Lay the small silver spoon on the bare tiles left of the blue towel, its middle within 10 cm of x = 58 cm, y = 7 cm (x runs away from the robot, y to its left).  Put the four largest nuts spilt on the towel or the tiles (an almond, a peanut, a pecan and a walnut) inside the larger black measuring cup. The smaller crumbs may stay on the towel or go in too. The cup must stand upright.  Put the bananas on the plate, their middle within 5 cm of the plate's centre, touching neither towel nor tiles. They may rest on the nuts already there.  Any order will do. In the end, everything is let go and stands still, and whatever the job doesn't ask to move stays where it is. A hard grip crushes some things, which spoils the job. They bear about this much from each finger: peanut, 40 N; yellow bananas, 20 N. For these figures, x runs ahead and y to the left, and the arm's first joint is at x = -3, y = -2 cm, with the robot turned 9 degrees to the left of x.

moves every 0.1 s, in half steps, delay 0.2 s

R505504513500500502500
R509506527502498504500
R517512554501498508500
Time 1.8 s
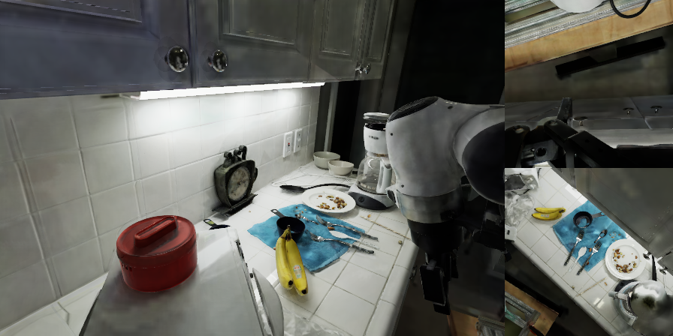C521 R591596344535593492438517424083e672493307

R526518581503494514500
R526516577503494514500
R530518581505494515500
R532516584506494517500
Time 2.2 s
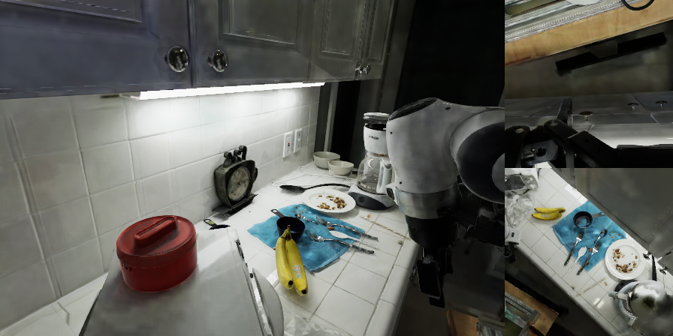C521 R593598351531595492437514423083e673493307

R533518592506492519500
R537520596506492519500
R536520598506492519500
R537520596506492519500
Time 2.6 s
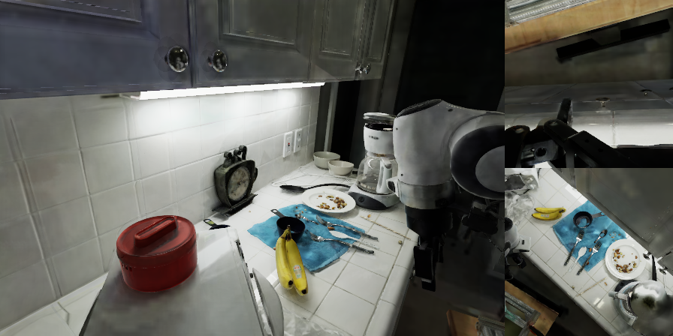C521 R596601364525597494438511422083e673493307

R535520596506492519500
R535520596506490519500
R535520596504490517500
R535522596505492515500
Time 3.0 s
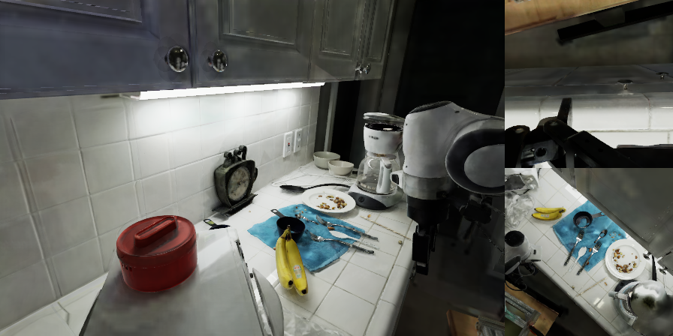C521 R601604377516599496439507421083e673493307

R533524596505492515500
R528522585505492513500
R524520577505492511500
R521514570505492509500
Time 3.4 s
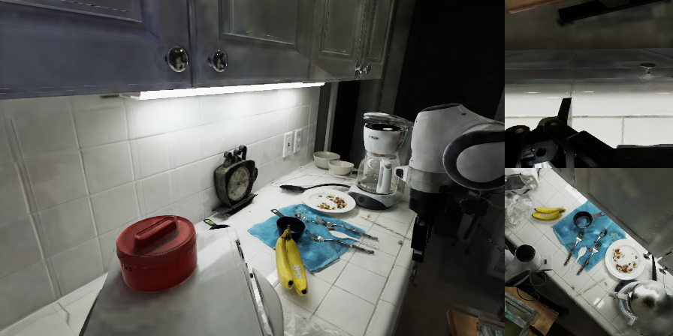C521 R605607390508600497440502420083e672493309

R520510564503494506500
R516504556504494504500
R515504550504496502500
R511502545504496502500
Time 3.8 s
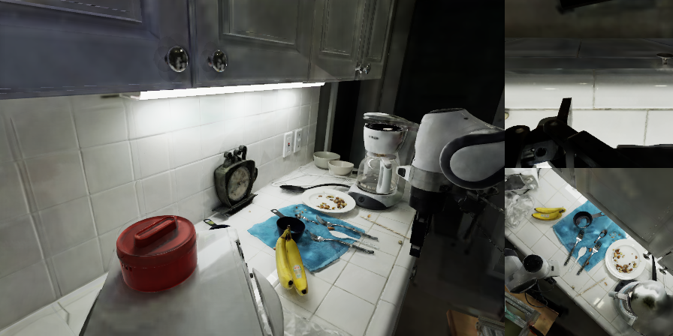C521 R608609397503600498442500419083e670492312

R512502541504496502500
R512502539504496502500
R512500537504496502500
R511500535504496502500
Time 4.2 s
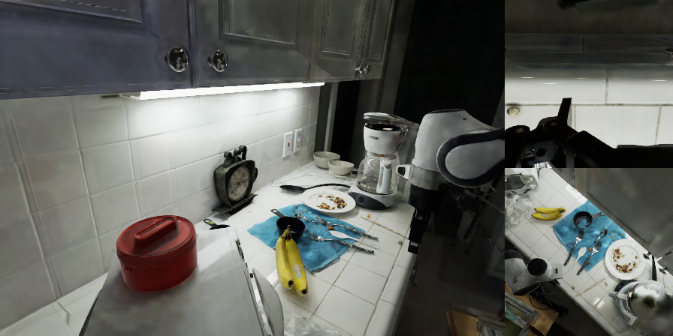C521 R609610400501600498442499418083e669491314

R511500535504496502500
R509500531504496500500
R509500527
R508498523
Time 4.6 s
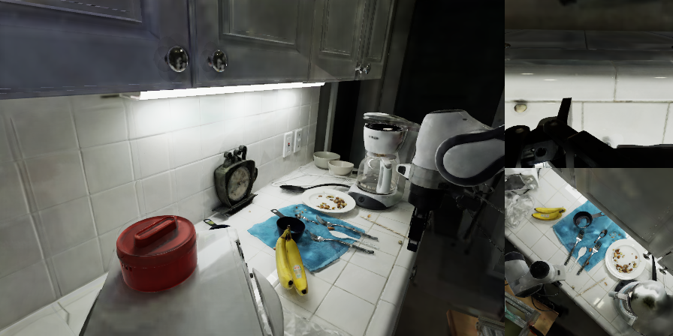C521 R610610403500600499443499418083e668491315

R506498521
R506498521
R506498519
R506498517
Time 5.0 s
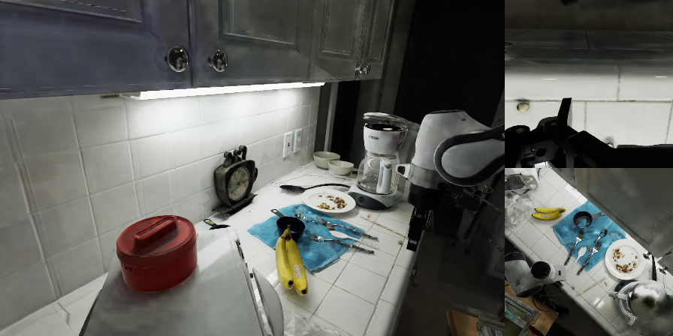C521 R610610404500600499443499418083e668490316

R505498511
R503498506
hold
hold
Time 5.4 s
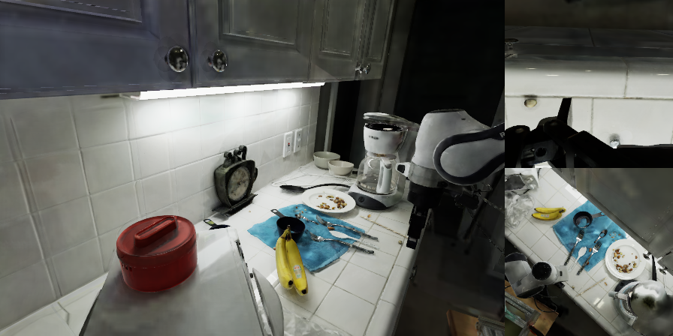C521 R610610406500600500444500417083e667490316

hold
hold
R505504515500500500460
R511506531500500500460
R518510558500500500460
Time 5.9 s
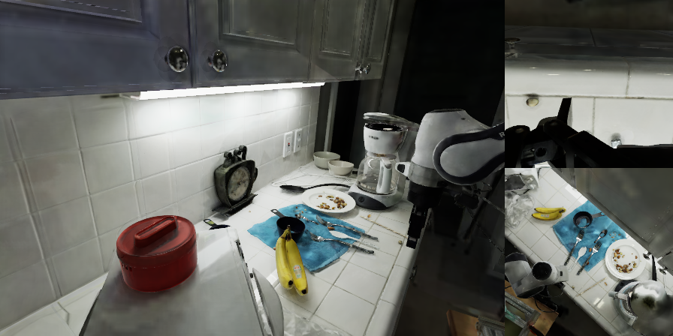C521 R611610406500600500444501417081e666490317

R526514579500500500460
R523514575498500500464
R521518574498500498473
R511520565496500500482
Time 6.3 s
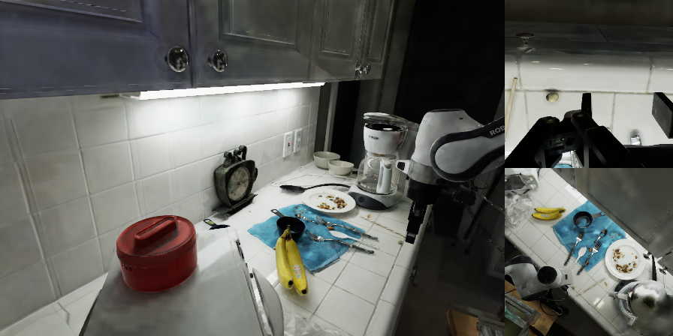C521 R615611415500600502444501417043e663489322

R504522559496502502491
R496518540
R493516533
R489516527
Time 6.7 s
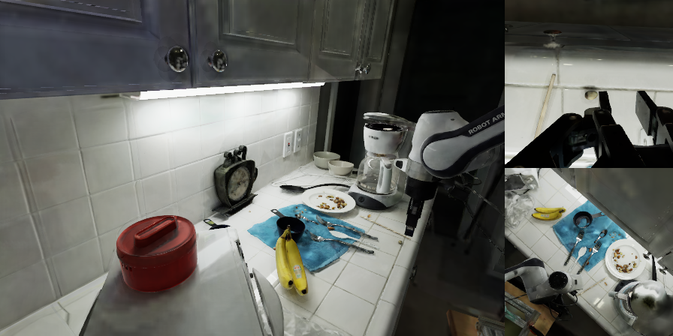C521 R619614424501600501444502417025e658488328

R488514523
R488512521
R486512517
R484510515
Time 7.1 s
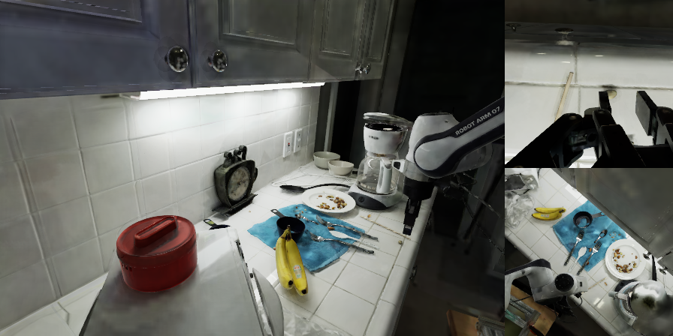C521 R620616429502600501444502417025e654488333

R485510513
R485512513
R483510510
R481506506
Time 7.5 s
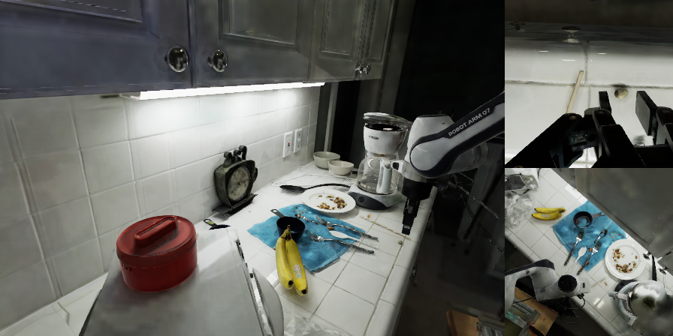C521 R621617431502600501444502417025e651488335

R480504502
R480502498
R480500496
R480500496
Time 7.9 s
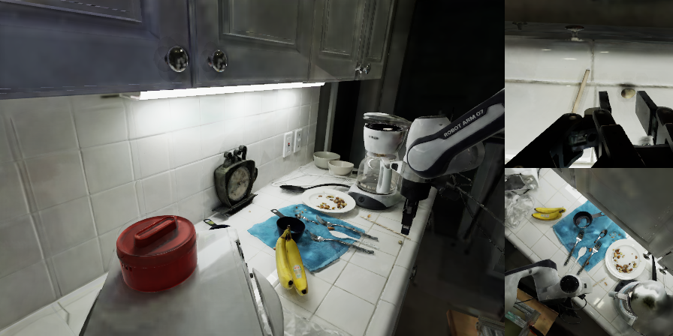C521 R621618432502600501444502417025e650489337

R484500496
R490500497
R496500500
hold
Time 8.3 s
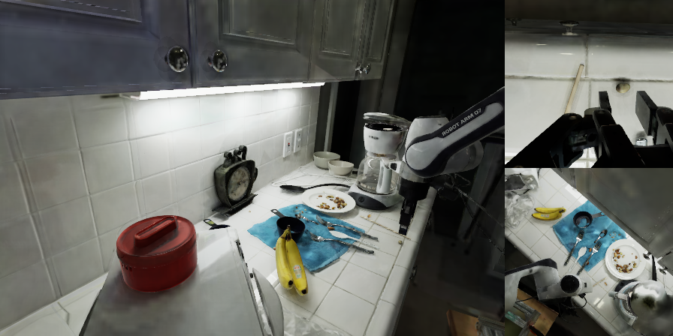C521 R619618432500600500444500417025e650489337

hold
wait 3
R497512494500488498500
R493526489500476500500
R495536489500478500500
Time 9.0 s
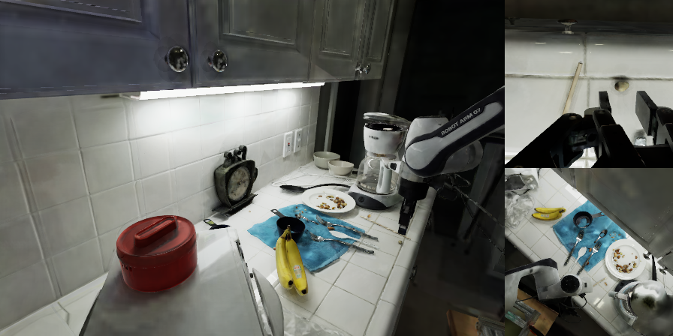C521 R619618432500600500445500417025e649489338

R497544490500486500500
R501542490500494500500
R501538492
R501530492
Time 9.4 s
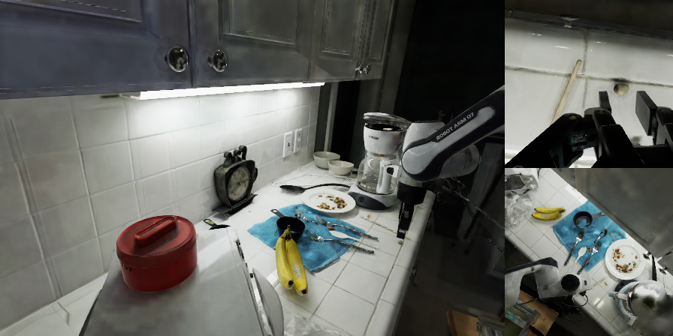C521 R618623432500600500452500412025e647489340

R501524492
R499518492
R499514492
R499508490
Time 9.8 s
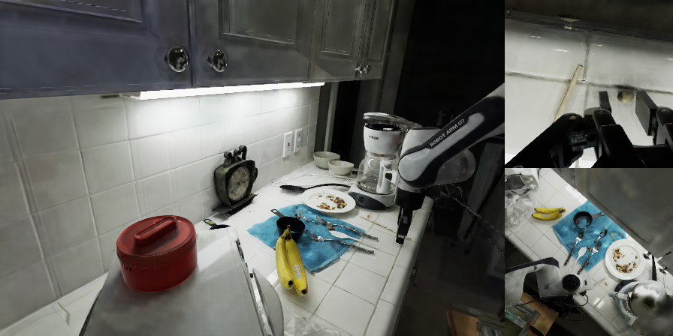C521 R618626432501600499453500412025e644490342

R499506490
R499504490
R499504490
R499504490502500502487
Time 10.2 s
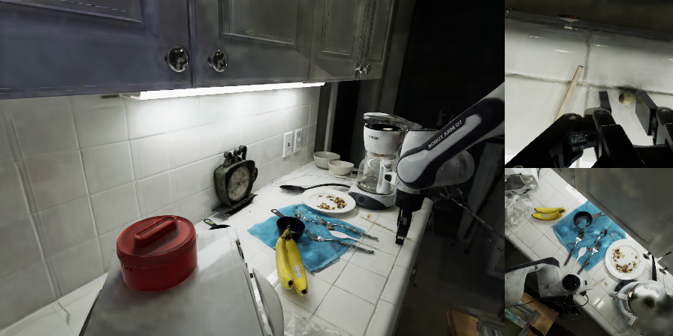C521 R618627432501600500453500412025e643490342

R499502492502500502487
R499498494502500502490
R501498494
R501498494
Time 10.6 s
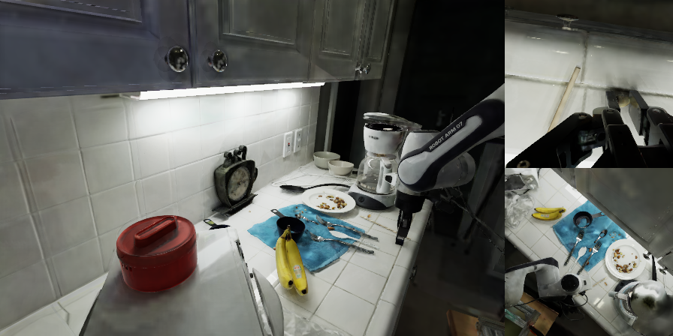C521 R618628431500600500453500412012e644490342

R501498494
R500498496
hold
hold
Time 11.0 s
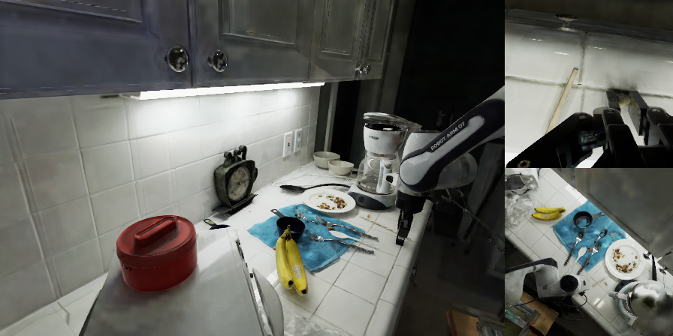C521 R618628431499600501452500412012e644490342

hold
R502494502
R502488502
R502476502
R502464502
R504452500
R506444499
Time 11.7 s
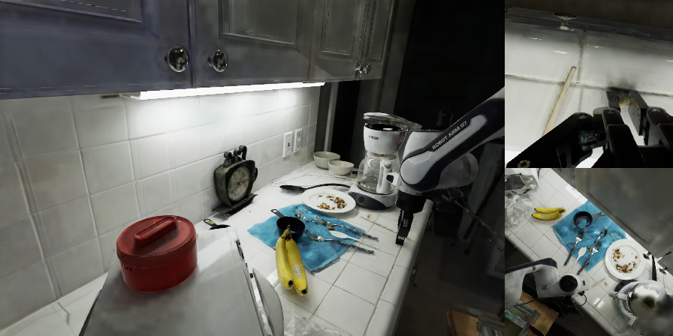C521 R617626431498600501453501412012e646489340

R508446499
R510452501496504496500
R512466503497504494500
R512478505497504492500
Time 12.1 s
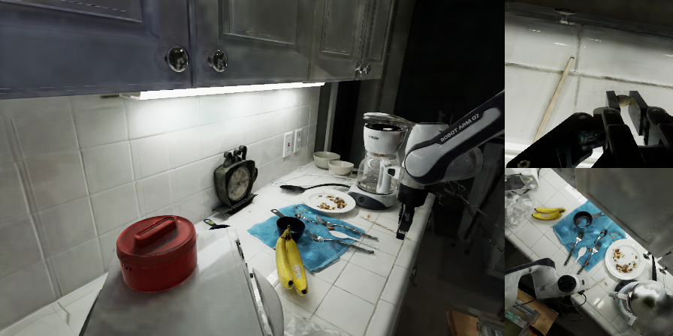C521 R617620430497600501454500411012e650489337

R511486507497504492500
R511490507497504492500
R511490509499504492500
R511490509499504492500
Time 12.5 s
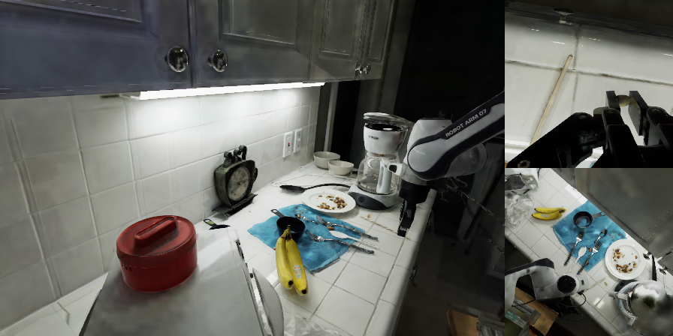C521 R617619429497600501454499411012e652489336

R509492509499504494500
R505494507
R502498504
hold
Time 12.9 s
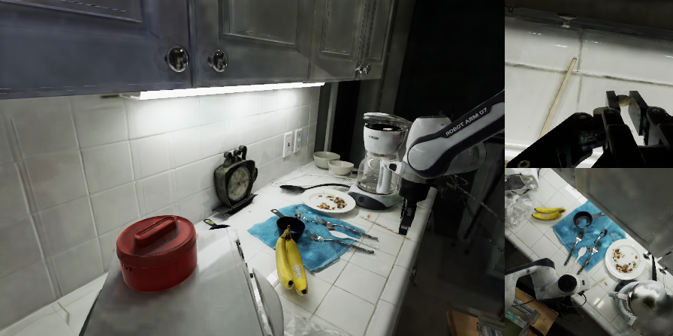C521 R618617430499600500453500412012e652488335

R500504500
R500506500
R502506502
R502504502
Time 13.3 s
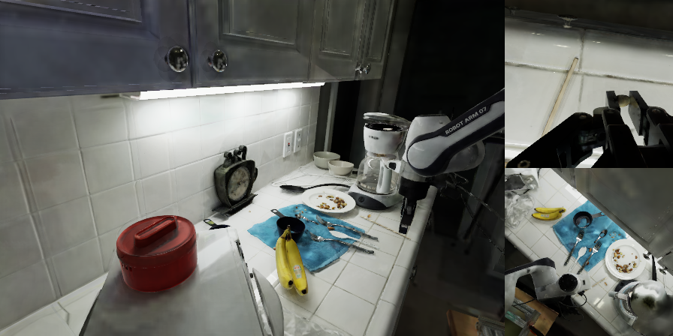C521 R618617430500600500453500412012e651488336

hold
hold
hold
hold
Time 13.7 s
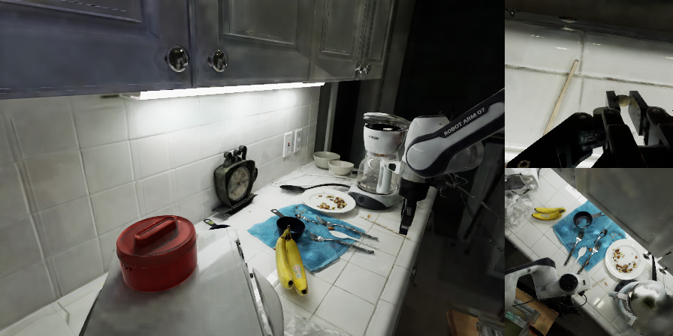C521 R618617431500600500452500412012e650489336

R486498501500504500500
R472498501500508500500
R443494502500518500500
R419492502500526500500
R426494501500524502500
R416496500498528502500
R412496499496532504500
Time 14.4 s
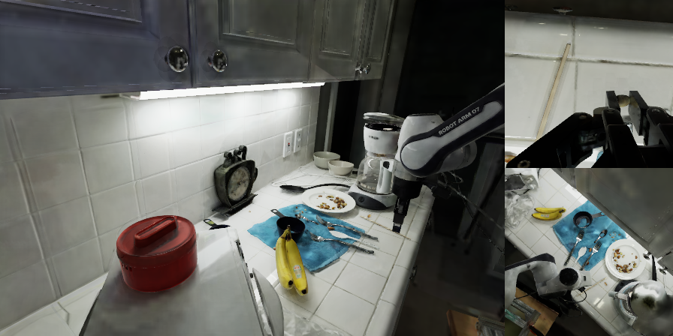C521 R610616432501600502445502417012e648489337

R404494498496534504500
R398492500496536504500
R394492499496536502500
R396492499494536501500
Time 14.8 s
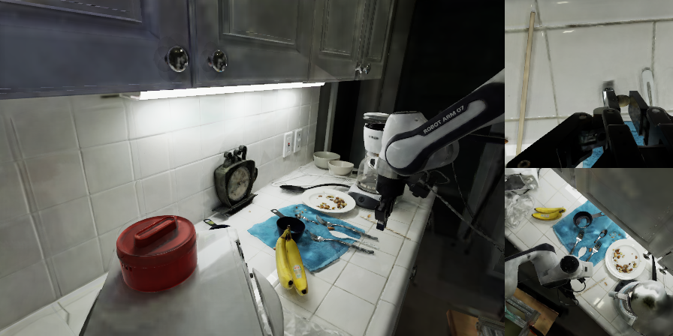C521 R598615432501600503433502426012e643489339

R396492499494538501500
R395492501494538501500
R397494502496538502500
R397494502496538502500
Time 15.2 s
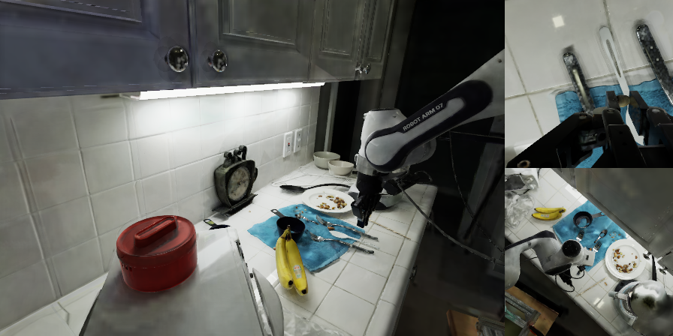C521 R583613432501600502421502439012e637490341

R396494499496538502500
R398492500494538501500
R396492499494538501500
R395492501494538501500
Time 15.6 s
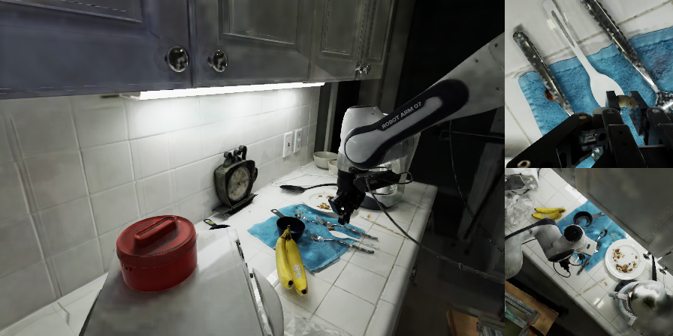C521 R569611433501600503411502454012e630492344

R395494501496538502500
R395494501496538502500
R393494501496538502500
R400494500494534501500
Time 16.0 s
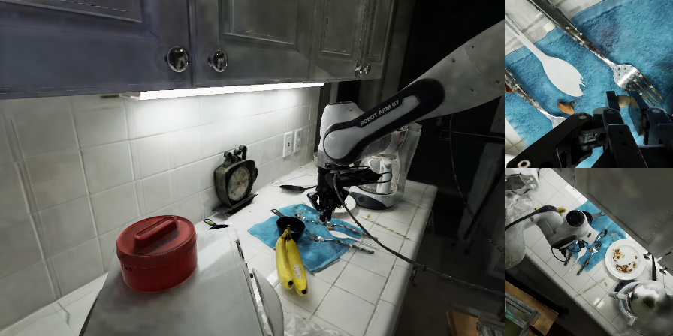C521 R554610433501600503404502471012e622495347

R399500502494538501500
R399508502494540501500
R424510500496532502500
R440528500496520502500
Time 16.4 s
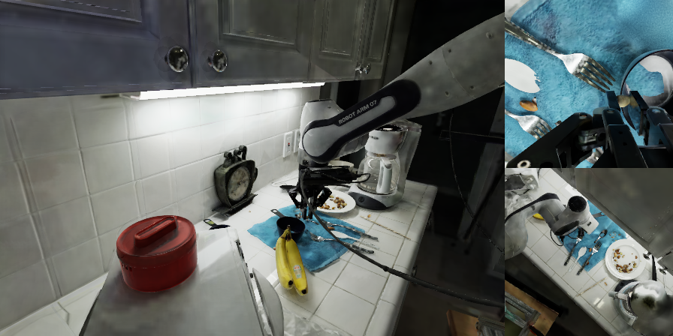C521 R541609434501600502401501489012e615499349

R456540498496512502500
R468542497494508501500
R476542498496506502500
R480536498498504504500
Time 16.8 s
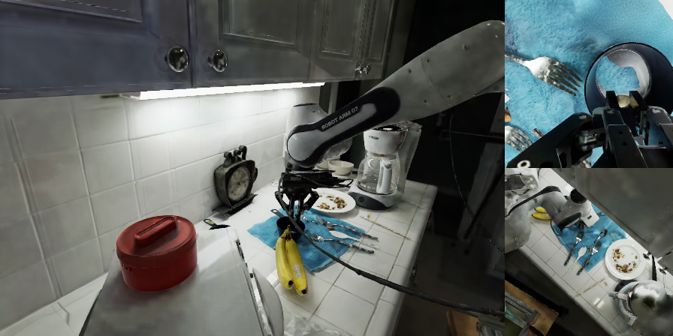C521 R534613434502600501400502496012e609503351

R482532498498504504500
R482526498497504506500
R482522498499504506500
R484520498499504506500
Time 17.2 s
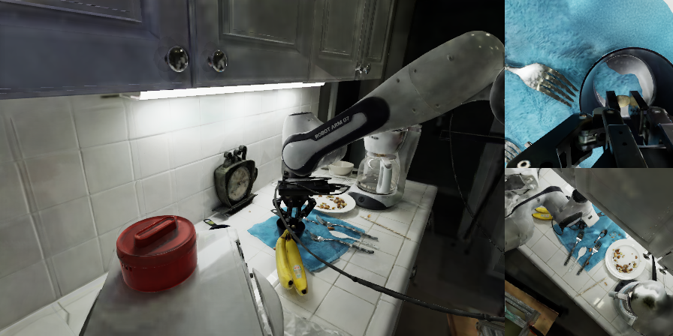C521 R534619434503600500400503497012e607505352

R484520498499502506500
R484520496499502506500
R486518497499502508500
R486512497499502508500
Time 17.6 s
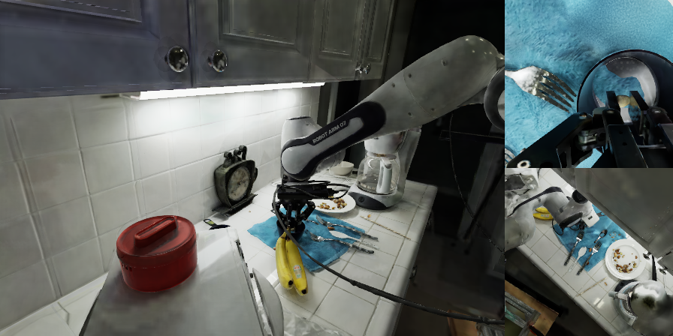C521 R534621434504600501400504497012e605506353

R488508497499502508500
R490504497499502506513
R490504495497502506513
R490504495497502506510
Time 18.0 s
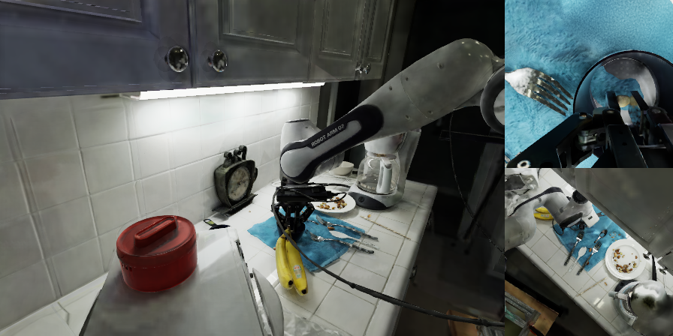C521 R533623434503600501400503497015e605506353

R492504495
R494502497
hold
hold
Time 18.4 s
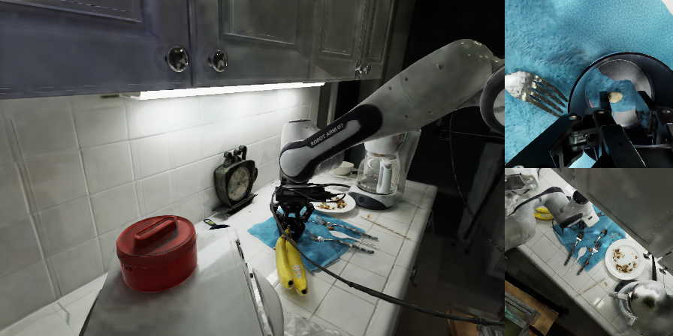C521 R532623434501600500400501499025e605507353

hold
hold
hold
hold
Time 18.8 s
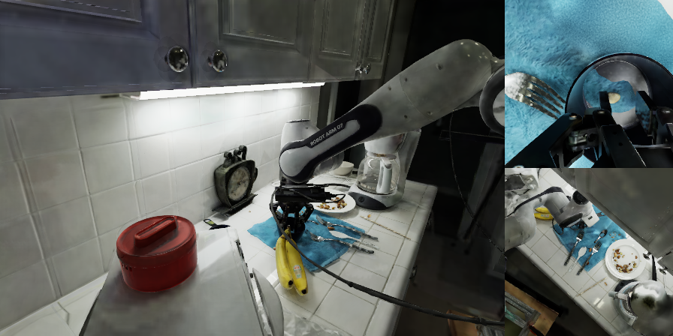C521 R532623434501600500400501499025e605507353

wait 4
R502480500
R502460500
R516428504500504500510
R531400509500506500510
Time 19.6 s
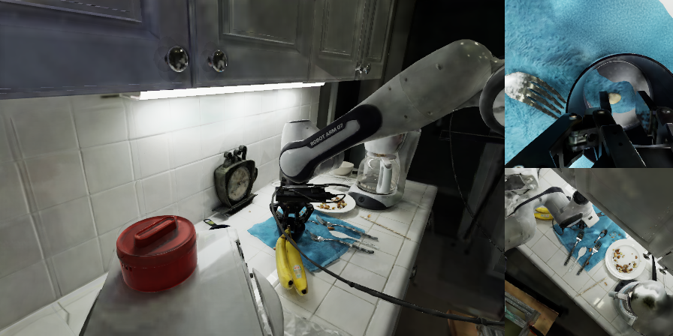C521 R532623434501600500400501498025e605506353

R563414516500512498508
R588438521498516496500
R606468521499520494500
R588490509499516492500
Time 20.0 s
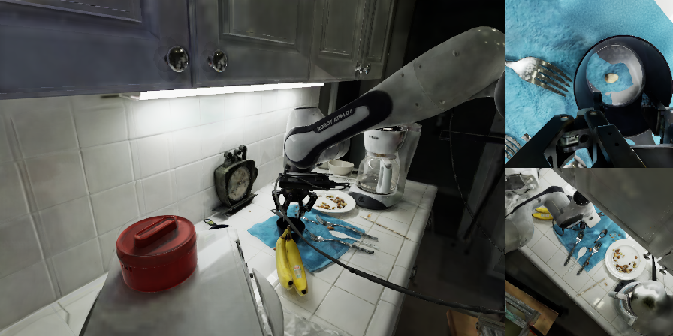C521 R535612438497600501400497502035e610503352

R588498507499516492500
R588500509499518492500
R591500515501520494500
R593506519503522494500
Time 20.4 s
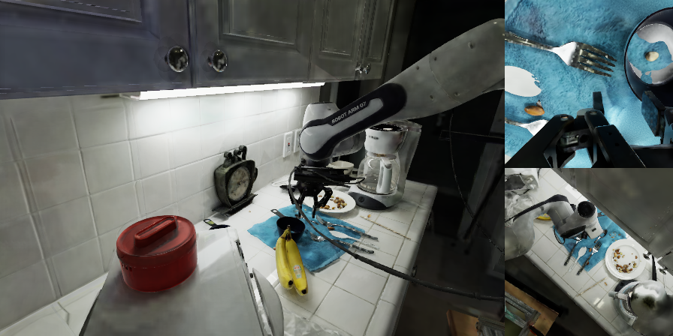C521 R547612441498600499400498510035e615500352

R585510519502520496500
R573512513502520496500
R550506505502514496500
R538506502502514496500
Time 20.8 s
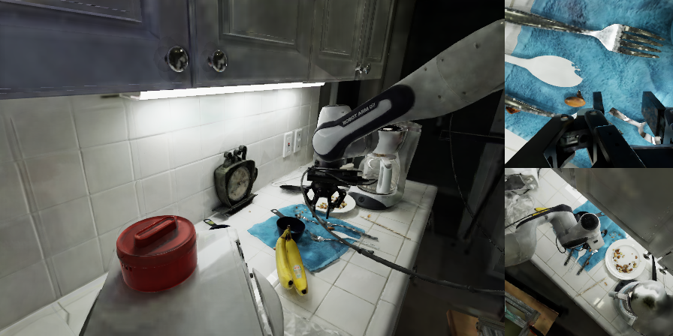C521 R560615445499600499402499518035e617499352

R528506501502512496500
R526506503502512496500
R526506503502512498500
R524506504502510498500
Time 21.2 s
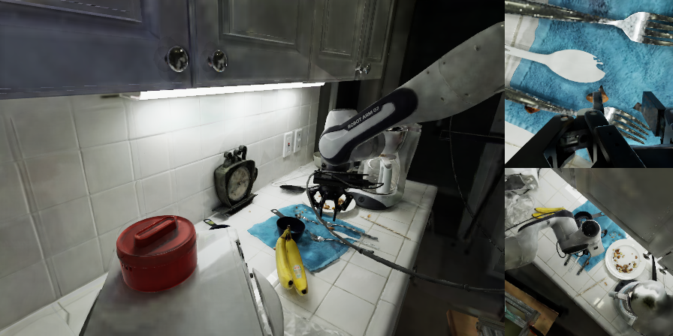C521 R564617445500600498402500522035e618499353

R522506504502510498500
R520506504502510498500
R518506504502510498500
R514504503502510498500
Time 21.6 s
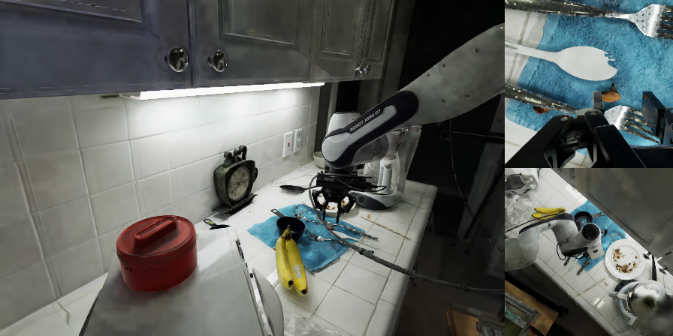C521 R567619446500600499403500524035e619499353

R510502501502508498500
R506498501502508498500
R504496500502508498500
R504496500502506498500
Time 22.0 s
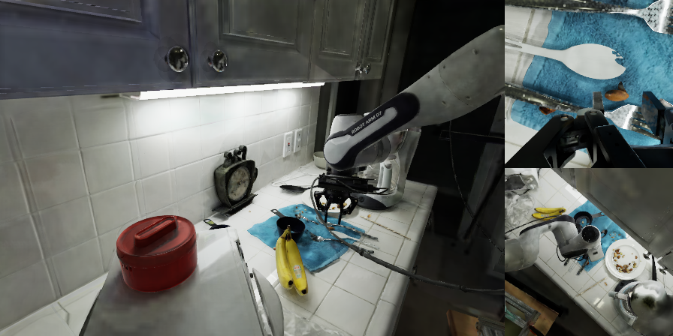C521 R568620446500600499403500525035e619499353

R504494500500506498500
R504494500
R502496500
R502496498
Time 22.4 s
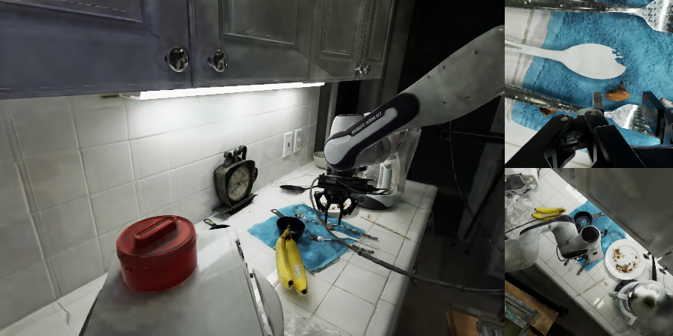C521 R568620447500600500404500527035e619499353

R500496498
R500496498
R502496498
R502496500
